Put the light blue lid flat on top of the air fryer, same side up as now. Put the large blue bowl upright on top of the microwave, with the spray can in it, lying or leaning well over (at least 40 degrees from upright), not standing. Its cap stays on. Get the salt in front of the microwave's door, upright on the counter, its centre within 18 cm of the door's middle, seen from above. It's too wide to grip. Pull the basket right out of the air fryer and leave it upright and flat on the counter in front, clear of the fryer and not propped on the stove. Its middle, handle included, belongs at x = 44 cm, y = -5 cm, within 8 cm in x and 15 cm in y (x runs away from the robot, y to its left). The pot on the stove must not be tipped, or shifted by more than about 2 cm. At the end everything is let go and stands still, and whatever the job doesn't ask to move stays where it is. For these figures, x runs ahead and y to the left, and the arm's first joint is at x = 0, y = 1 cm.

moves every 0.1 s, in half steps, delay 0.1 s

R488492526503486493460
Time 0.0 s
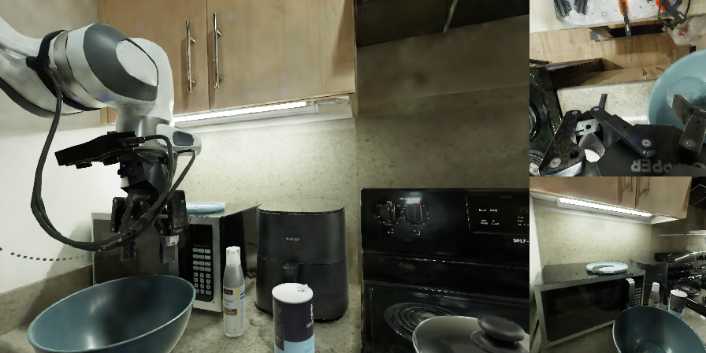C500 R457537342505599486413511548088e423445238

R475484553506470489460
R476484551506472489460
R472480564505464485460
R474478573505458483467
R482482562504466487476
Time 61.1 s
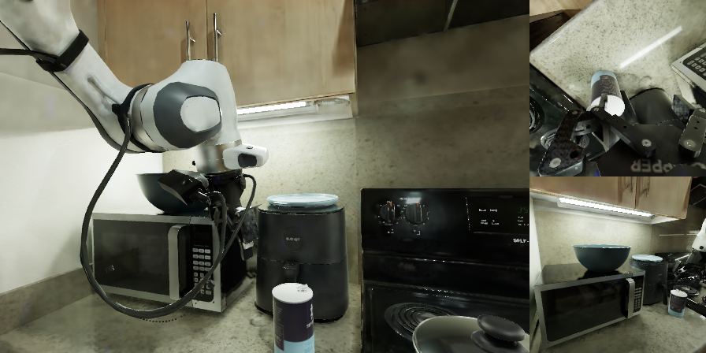C500 R488543372510596526440485579088e427438260

R548558475497474484500
R556568474497472484500
R548558482496476487500
R547564490496474487500
R546570498497472484500
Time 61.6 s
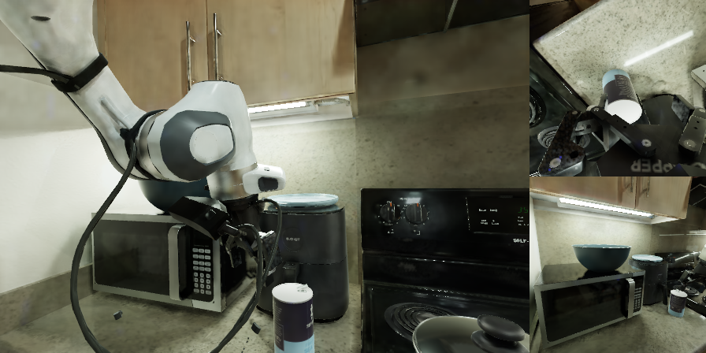C500 R496553367513595527431489572088e431438263

R549576502497470484500
R539568503496474487500
R531562513496476489500
R522554523496478489500
R517548526498478488500
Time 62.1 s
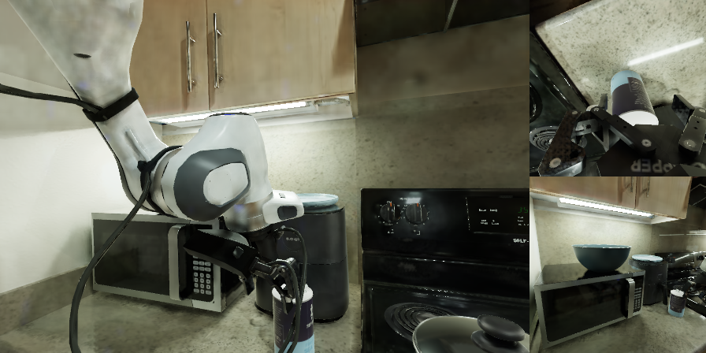C500 R503565365516595528423494564088e439437272

R515540528498480490500
R515534526499482492500
R515528526499484492500
R512522524499486494500
R510520525499486494500
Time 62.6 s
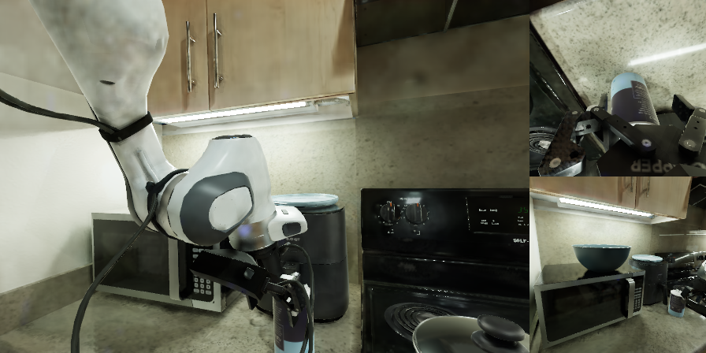C500 R505571367517594528419497559088e444438278

R510520523499486494500
R510520523499488494500
R508516521499488494500
R506510521499490496500
R503504520499490496500
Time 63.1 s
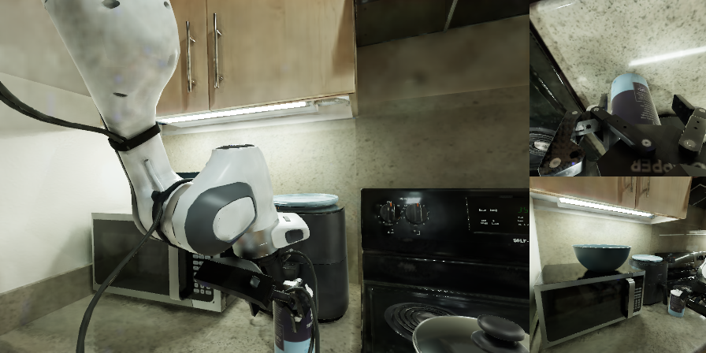C500 R507575368517594528417498556088e447439282

R503502518499492496500
R503500516499492496500
R503500516499492496500
R502502514499492496500
R501502508500494498500
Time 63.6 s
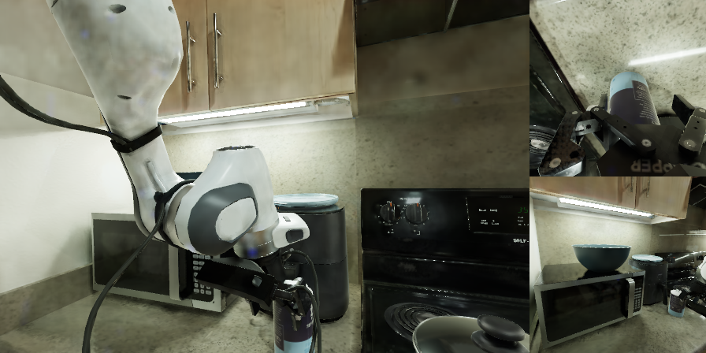C500 R507575369518594528416499555088e448439283

R503502504
hold
hold
hold
hold
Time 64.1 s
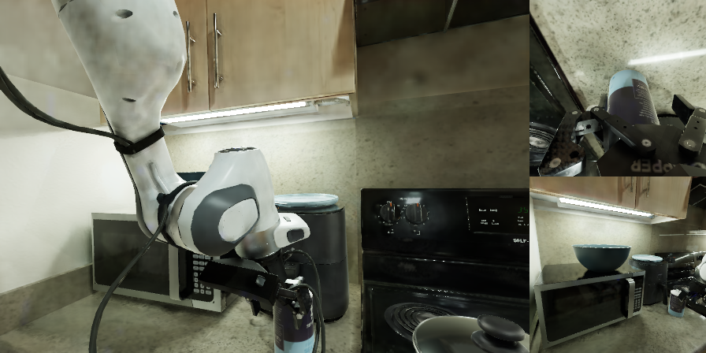C500 R507575370518594528415500553088e448439285

hold
R513504516
R525506528
R526508532
R526510534
R524512534
R522510531
